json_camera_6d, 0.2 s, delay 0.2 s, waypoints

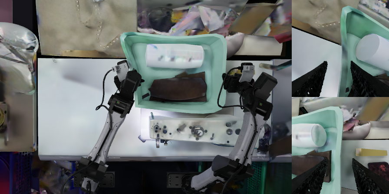R 380 -95 967, -21 -57 80, 97 -3 23, 61. L -80 -112 985, -3 -61 79, 94 -28 -18, 57. Camera 1098, 1 3 -100
{"right": {"position": [0.380, -0.095, 0.967], "rotation": [0.106, -0.824, -0.556, 0.972, -0.034, 0.234], "gripper": 0.061}, "left": {"position": [-0.080, -0.112, 0.985], "rotation": [-0.334, -0.742, -0.581, 0.942, -0.282, -0.182], "gripper": 0.057}}

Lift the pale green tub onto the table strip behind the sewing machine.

{"right": {"position": [0.381, -0.074, 0.935], "rotation": [0.095, -0.844, -0.528, 0.970, -0.041, 0.239], "gripper": 0.061}, "left": {"position": [-0.085, -0.110, 0.942], "rotation": [-0.344, -0.711, -0.613, 0.939, -0.277, -0.206], "gripper": 0.058}}
